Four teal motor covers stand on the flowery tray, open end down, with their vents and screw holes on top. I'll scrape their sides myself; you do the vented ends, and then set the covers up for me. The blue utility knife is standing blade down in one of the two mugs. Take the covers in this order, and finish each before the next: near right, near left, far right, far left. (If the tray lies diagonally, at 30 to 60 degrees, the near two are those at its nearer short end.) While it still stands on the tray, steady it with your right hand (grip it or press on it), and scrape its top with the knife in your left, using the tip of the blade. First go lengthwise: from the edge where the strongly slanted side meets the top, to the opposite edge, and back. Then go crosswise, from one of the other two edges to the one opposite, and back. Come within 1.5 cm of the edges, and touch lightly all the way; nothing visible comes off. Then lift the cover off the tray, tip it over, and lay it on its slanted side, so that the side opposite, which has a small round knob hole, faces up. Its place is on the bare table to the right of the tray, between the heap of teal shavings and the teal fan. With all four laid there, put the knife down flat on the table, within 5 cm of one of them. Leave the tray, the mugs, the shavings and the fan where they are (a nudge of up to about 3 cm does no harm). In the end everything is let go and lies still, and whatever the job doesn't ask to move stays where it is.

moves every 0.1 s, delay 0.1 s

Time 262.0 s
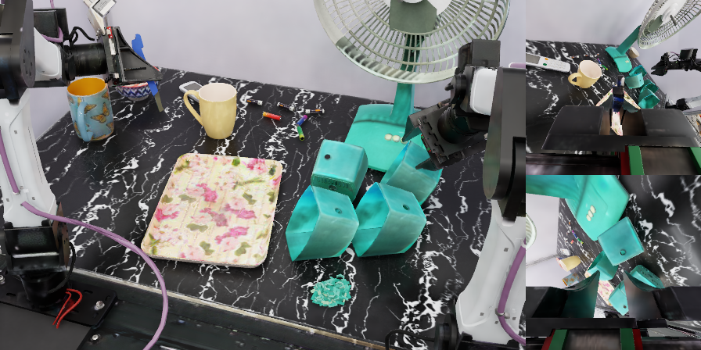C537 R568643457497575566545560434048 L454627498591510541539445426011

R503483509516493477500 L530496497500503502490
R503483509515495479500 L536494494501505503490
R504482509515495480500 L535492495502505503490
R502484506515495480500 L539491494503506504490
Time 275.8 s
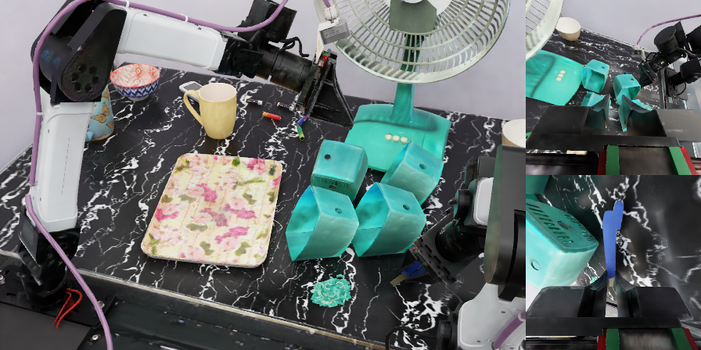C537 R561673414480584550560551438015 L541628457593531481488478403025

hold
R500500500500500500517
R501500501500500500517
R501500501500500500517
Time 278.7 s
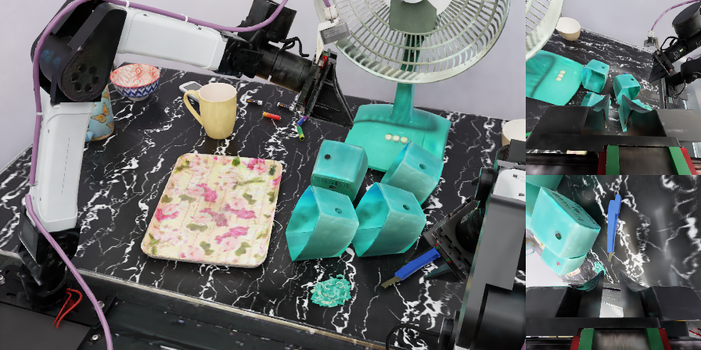C537 R564661406480584550559551437031 L541628457593531481488478403025

hold
hold
hold
hold
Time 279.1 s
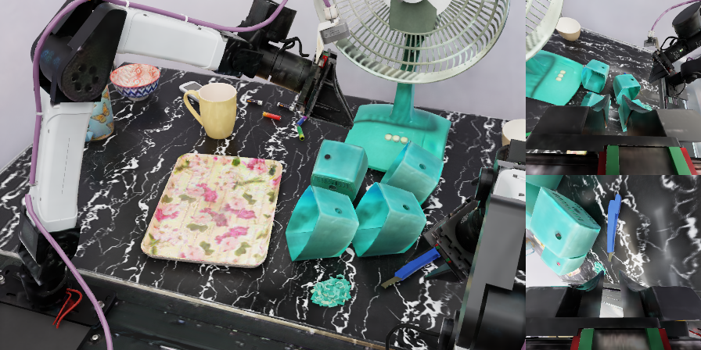C537 R564661406480584550559551437031 L541628457593531481488478403025

hold
hold
hold
hold
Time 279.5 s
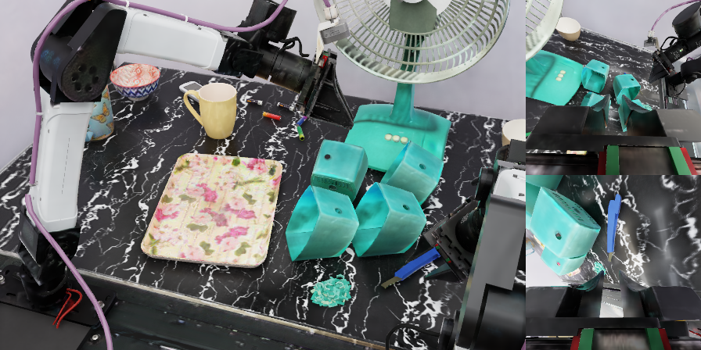C537 R564661406480584550559551437031 L541628457593531481488478403025

done
